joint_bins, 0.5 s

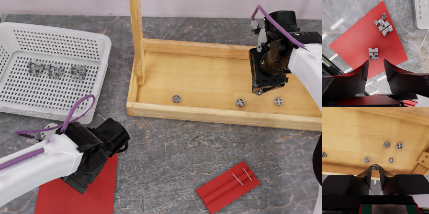R joints 6 120 100 -49 2 0, 455 -251 79, 36 4 -93, 11 -99 0, 24. L joints -39 90 52 -57 -28 -101, 217 193 38, 23 41 -88, 87 -49 0, 48. Camera -23 -3 841, 47 2 -88, 3 -100 0

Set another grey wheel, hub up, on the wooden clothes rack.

156 126 127 126 138 154 0 128 129 127 130 128 128 143
